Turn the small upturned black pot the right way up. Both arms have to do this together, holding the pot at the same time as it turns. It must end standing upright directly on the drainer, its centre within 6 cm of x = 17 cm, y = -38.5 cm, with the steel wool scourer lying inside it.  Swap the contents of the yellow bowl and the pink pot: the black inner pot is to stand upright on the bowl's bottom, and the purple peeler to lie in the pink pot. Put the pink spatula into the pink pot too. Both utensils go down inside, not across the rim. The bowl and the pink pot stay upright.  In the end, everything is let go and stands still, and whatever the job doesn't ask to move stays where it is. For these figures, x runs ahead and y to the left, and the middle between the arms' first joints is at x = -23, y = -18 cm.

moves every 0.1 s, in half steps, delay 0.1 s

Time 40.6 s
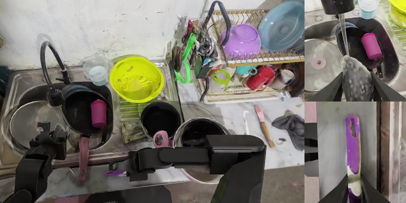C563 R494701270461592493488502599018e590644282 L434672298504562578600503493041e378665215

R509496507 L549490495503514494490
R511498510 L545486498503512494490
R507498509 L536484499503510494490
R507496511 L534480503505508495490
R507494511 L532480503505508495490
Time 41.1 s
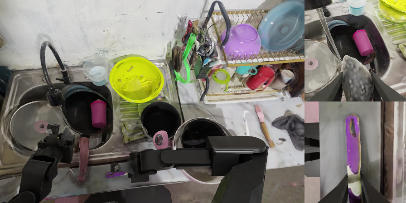C563 R495702269460591493487502599018e591644281 L441673297510564576599502485040e379666216

R507496511 L534480503505508495490
R507496511 L528480502507508497490
R507496511 L530480502505508495490
R506494513 L522482501505504495490e515512506
R506494515 L520478505507504495490e516512504
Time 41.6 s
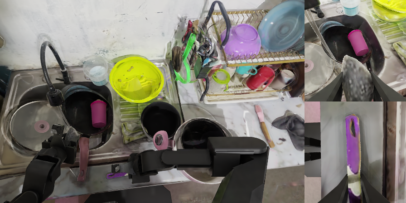C563 R496703268460591492487502599018e591644281 L445673296514564576598502481040e381667218

R504494515 L516482502505502495490
R504494515 L510484501
R504494515 L512486500
R504492515 L512486500
R502492512 L508490499
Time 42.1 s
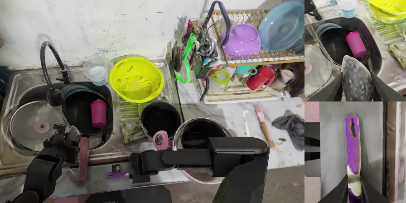C563 R496703269460591493487502599018e592644281 L446672297515563576598501480040e382668218

R498492512 L504494501
R499494510
R499494508
R499494510
R499494508
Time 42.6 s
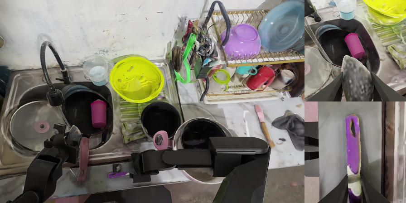C563 R496703269460591494487501599018e592643281 L447671297516562577598500479040e383669218

R499496504
hold
hold
R500500500500500500516
R500500500500500500516
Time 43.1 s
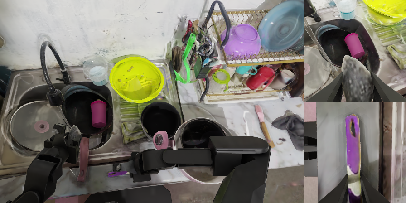C563 R496703270460591494487501599019e592643281 L447671297516562577598500479040e383669218

R500500500500500500513
hold
hold
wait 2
R502496500 L527500506495514503490
R504490501 L555500514491526507490
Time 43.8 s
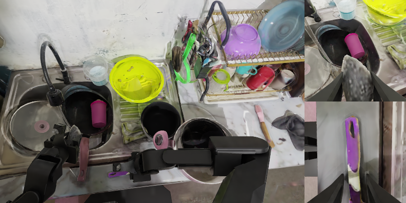C563 R497703270460591494487501599033e593642281 L448671297517562576598501478040e383669219

R508462501 L559494523493526507490
R510432497 L549500523495522507490
R505410497503498505500 L542510516493520507490
R509410491503498505500 L540510518491520507490
R516414484503498505500 L544508520491520507490
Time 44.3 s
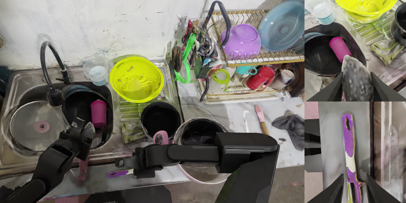C563 R501693272464593495490501599033e596636281 L461669299529567568590504457040e386668231

R526418488504500503500 L539504522495518507490
R534424487504500503500 L544508518493520507490
R542430490506502501500 L542510518491520509490e511476562
R548436487504502499500 L541508522491518507490e511472564
R550444487504500501500 L541506524495520509490
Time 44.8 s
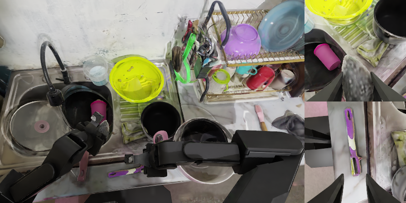C563 R511678273467594498495500600033e606625277 L473669302538572557580504441040e390665244

R556452490504500501500 L546510521493520509490
R562460491504504499500 L546512521491518507490
R562468491 L547510527493518507490e521468564
R562476487502500500500 L547514527493518509490e523460566
R568482491503504496500 L546512531494518511490
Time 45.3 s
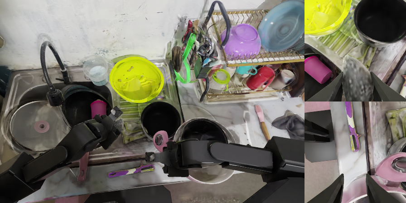C563 R528670273469595502498498600033e619610264 L486670305545577545567504426040e396660257

R565486495504502499495 L553516528493518509490
R567490497502502498495 L554520530491518509490
R574496506503506494500 L552520532491518509490e538460560
R575500515505508495500 L551518538493516509490e538454560
R583504524505510495500 L547520539494516511490
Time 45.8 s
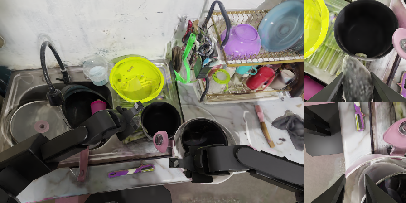C563 R544667269469595503497496600028e627595245 L501672310548582532552503414040e405654271

R583506526503512492500 L550522533493512507490
R561506525501512492500 L529520524495506507490
R548506521501508496500 L519516523495506507490e520468529
R544504518502506498500 L517514523495506505490e518464531
R553504522503510494500 L518510527499504508490
